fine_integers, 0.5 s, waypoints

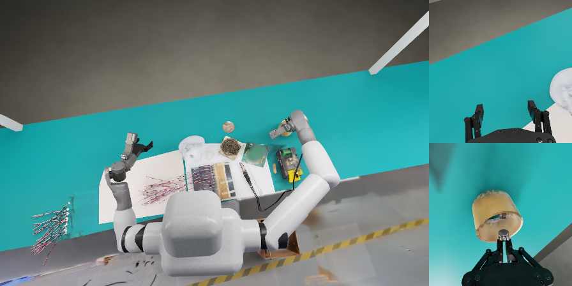R 577 -496 98, 37 -17 -91, 83 51 24, 5. L 469 337 170, 79 -21 -58, -26 -96 -1, 72. Camera 55 -49 1254, 34 0 -94, -3 -100 -1
57730,-49635,9834,13761,23499,588,467,46948,33730,16984,26687,-3691,13886,7236

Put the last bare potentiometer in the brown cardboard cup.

58374,-49837,7920,13792,23473,640,0,46948,33730,16984,26687,-3691,13886,7240
